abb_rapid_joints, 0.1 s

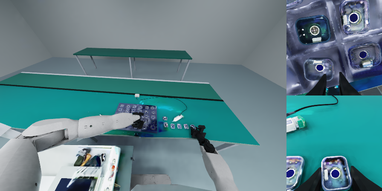R joints 22 -15 -12 97 -17 -11 4, 491 -429 16, 91 -10 -39, -11 -99 1, 40. L joints 61 45 -97 -103 120 37 -54, 492 101 53, 16 -7 -98, -37 -93 0, 18. Torso joints -239. Base. Camera 158 59 777, 72 0 -70, 0 -100 0
T_ROB_R: MoveAbsJ [22.4,-15.1,-11.9,97.3,-17.0,-11.3,3.5], vmax, fine, tool0;
T_ROB_R: g_MoveTo 39.6;
T_ROB_L: MoveAbsJ [61.2,44.5,-97.1,-103.0,120.3,37.3,-53.7], vmax, fine, tool0;
T_ROB_L: g_MoveTo 17.7;
Set_torso [-239.0];
Set_base [0.0,0.0,0.0];

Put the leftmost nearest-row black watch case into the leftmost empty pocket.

T_ROB_R: MoveAbsJ [22.5,-15.2,-12.0,97.3,-17.0,-11.7,3.5], vmax, fine, tool0;
T_ROB_R: g_MoveTo 29.5;
T_ROB_L: MoveAbsJ [61.2,44.5,-97.4,-102.9,119.1,37.7,-52.5], vmax, fine, tool0;
T_ROB_L: g_MoveTo 17.9;
